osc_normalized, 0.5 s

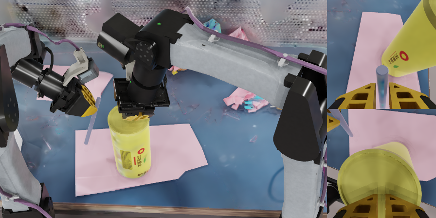R 198 80 198, 12 26 -96, 27 -94 -22, 3. L 263 185 145, -2 -76 -65, -95 -19 26, 9. Camera -287 -2 779, 65 2 -76, 4 -100 0

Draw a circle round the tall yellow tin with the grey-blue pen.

[0.000, 0.000, 0.000, 0.000, 0.000, 0.000, 0.92, -0.219, 0.148, -0.012, 0.185, -0.141, -0.065, 1.00]
